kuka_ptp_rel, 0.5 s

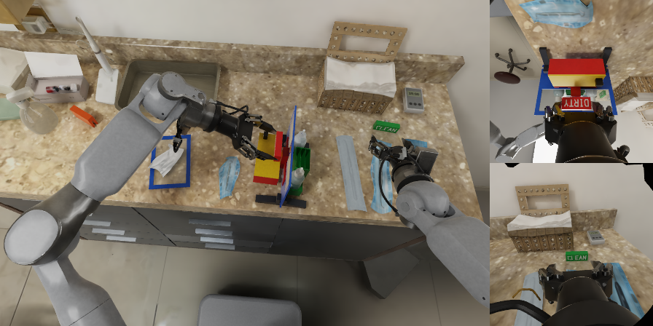R joints -89 -37 47 104 132 -6 26, 663 -366 49, 86 -6 -51, -7 -100 1, 87. L joints -50 -54 66 -68 106 -24 -70, 549 -25 155, -5 -85 -52, 100 -5 0, 72. Camera 176 24 821, 43 3 -90, 8 -100 0

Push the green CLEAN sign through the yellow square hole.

R: PTP_REL {A1 -2.35, A2 -1.26, A3 1.19, A4 -1.01, A5 2.37, A6 2.09, A7 2.81}
R: GRIP(87.8)
L: GRIP(30.6)
